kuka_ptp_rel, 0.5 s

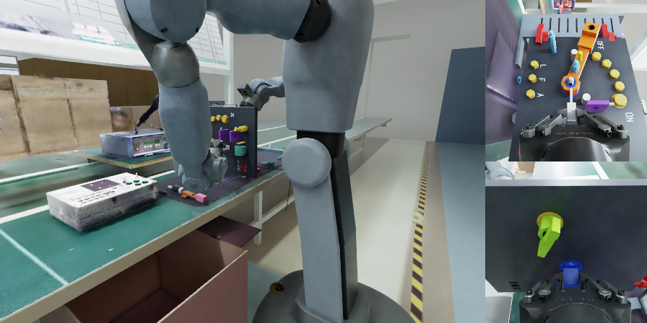R joints 1 39 -55 116 48 -33 -24, 350 47 141, 4 71 -70, 100 -7 -1, 24. L joints 24 -12 72 -106 -128 5 56, 295 125 142, 46 -89 0, 1 1 100, 14. Camera -273 801 309, 57 -79 -24, -81 -59 0

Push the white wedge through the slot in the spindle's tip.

R: GRIP(0.0)
L: PTP_REL {A1 -0.88, A2 -0.65, A3 -0.66, A4 0.80, A5 -0.77, A6 1.23, A7 -0.71}
L: GRIP(0.0)
